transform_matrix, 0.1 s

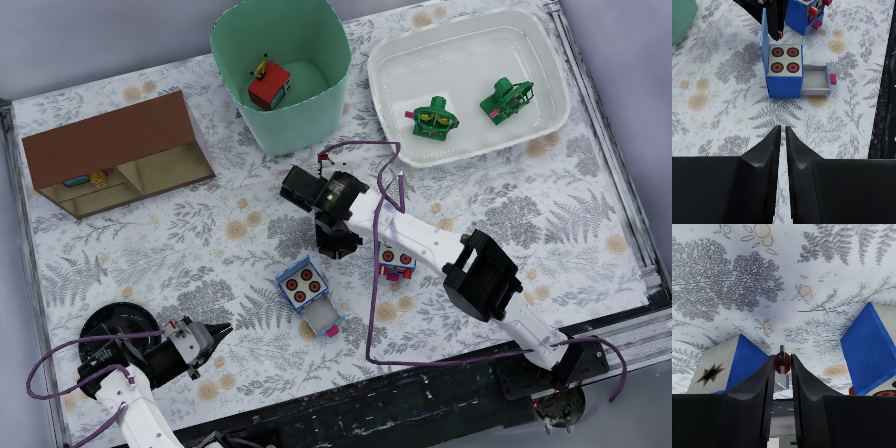R 313 15 57, 4 0 -100, -22 -98 -1, 14. L 214 236 162, 31 -91 -29, -95 -32 0, 4. Camera 57 88 1387, 22 -6 -97, -27 -96 0
right matrix: 0.976 -0.215 0.035 0.313 -0.215 -0.977 0.001 0.015 0.034 -0.009 -0.999 0.057; gripper: 0.014
left matrix: 0.097 -0.946 0.309 0.214 -0.274 -0.324 -0.906 0.236 0.957 0.004 -0.290 0.162; gripper: 0.004

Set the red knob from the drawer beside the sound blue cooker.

right matrix: 0.966 -0.257 0.044 0.316 -0.257 -0.966 -0.004 0.015 0.043 -0.008 -0.999 0.036; gripper: 0.000
left matrix: 0.097 -0.946 0.309 0.213 -0.274 -0.324 -0.906 0.236 0.957 0.003 -0.290 0.161; gripper: 0.003
